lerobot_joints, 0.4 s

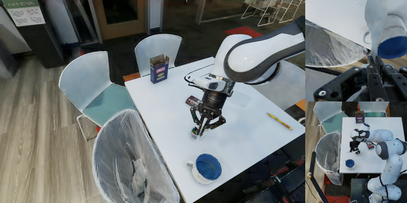R joints -21 31 41 -122 15 131 -121, 458 270 173, -34 42 -84, -80 -60 3, 8. Camera 286 562 672, 59 -29 -76, -43 -90 2
{"j1.pos": -21.2, "j2.pos": 30.6, "j3.pos": 41.4, "j4.pos": -121.6, "j5.pos": 15.5, "j6.pos": 131.4, "j7.pos": -120.9, "grip.pos": 9}

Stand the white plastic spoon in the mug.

{"j1.pos": -19.4, "j2.pos": 35.4, "j3.pos": 44.9, "j4.pos": -114.7, "j5.pos": 7.4, "j6.pos": 106.5, "j7.pos": -134.9, "grip.pos": 0}
